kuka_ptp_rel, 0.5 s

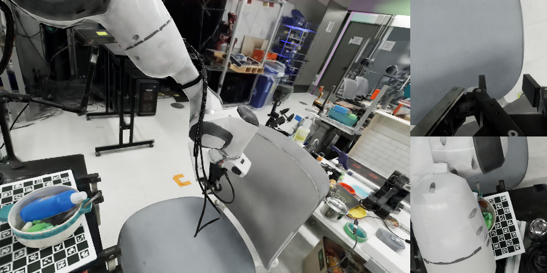R joints 9 51 -14 -89 36 134 -13, 682 12 148, -2 24 -97, 24 94 23, 49. Camera 312 -400 657, 54 69 -49, 84 -50 22

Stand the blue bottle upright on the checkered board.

PTP_REL {A1 -9.56, A2 -11.48, A3 6.22, A4 -11.06, A5 -12.97, A6 -17.98, A7 8.42}
GRIP(48.4)
